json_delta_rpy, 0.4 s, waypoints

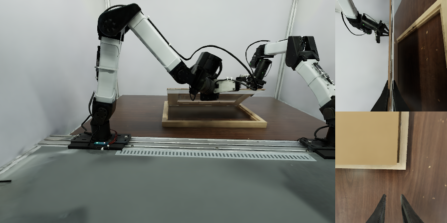R 471 -282 82, -3 30 -95, 100 7 -1, 30. L 192 -25 154, 83 -48 -30, -34 -1 -94, 8. Camera -560 130 303, 95 6 -31, 6 -100 0

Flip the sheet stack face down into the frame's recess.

{"right": {"position": {"x": -0.1, "y": 0.0, "z": 0.0}}, "left": {"position": {"x": -0.1, "y": 1.6, "z": -17.5}, "rotation": {"roll": -0.3, "pitch": 0.0, "yaw": -0.1}, "grip": 0.00}}
